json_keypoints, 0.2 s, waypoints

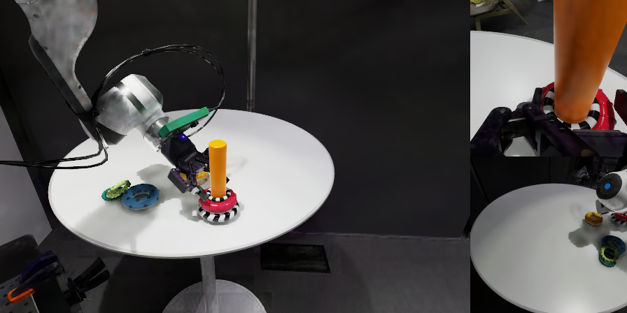R 553 -35 71, 17 -83 -53, -98 -20 0, 77. Camera 186 -479 482, 61 63 -49, 72 -70 -1
{"arm": {"points": [532.7, 64.9, 134.5, 600.3, -24.9, 70.5, 505.4, -44.3, 70.6]}}

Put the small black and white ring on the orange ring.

{"arm": {"points": [539.0, 67.2, 124.7, 605.5, -23.4, 60.6, 510.6, -41.8, 61.0]}}
